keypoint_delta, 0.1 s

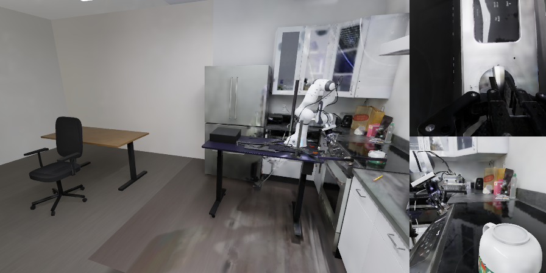R 1392 673 2090, 20 79 -58, -82 46 34, 14. Camera 687, 0 27 96, 100 0 0

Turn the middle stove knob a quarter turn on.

R501499499487505502510492493
